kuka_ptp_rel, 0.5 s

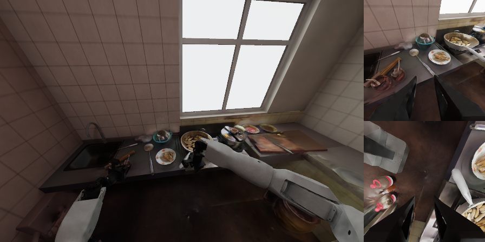R joints -54 -31 70 87 19 -25 83, 577 -24 229, -7 17 -98, 90 43 1, 42. L joints -10 25 17 -101 16 26 29, 581 432 251, 90 -24 -37, -26 -97 1, 39. Torso joints -157. Base. Camera 149 61 870, 86 0 -51, -1 -100 0

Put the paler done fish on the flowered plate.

R: PTP_REL {A1 0.05, A2 0.00, A3 0.00, A4 -0.05, A5 -0.05, A6 0.07, A7 0.02}
R: GRIP(42.1)
L: PTP_REL {A1 -0.03, A2 0.03, A3 0.04, A4 0.05, A5 0.03, A6 -0.03, A7 0.05}
L: GRIP(40.2)
SET_base({forward 20.4, left -2.1, turn_left -0.03})
